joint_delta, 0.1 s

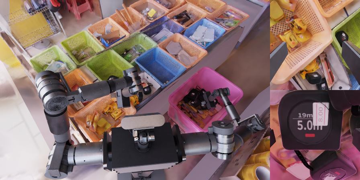R joints 133 -34 -132 -67 58 79 -91, 442 -662 -199, 12 -12 -98, 99 8 11, 80. L joints -74 103 30 -91 39 -84 12, 321 125 337, 38 40 -84, 90 4 43, 57. Camera -150 36 1176, 51 -3 -86, -9 -100 -2

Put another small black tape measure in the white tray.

R501493496514498494495499 L500500500500500500500499
